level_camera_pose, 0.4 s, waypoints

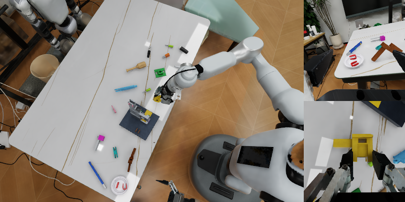R 32 1049 371, -40 92 2, -91 -40 9, 32. L 2 962 -120, -94 3 33, 33 24 91, 102. Camera 1100, 0 95 31, 100 0 0
R508762343460592502409460509032 L501740220406503533533524591102

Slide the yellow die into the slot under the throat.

R504760328449580530418464455000
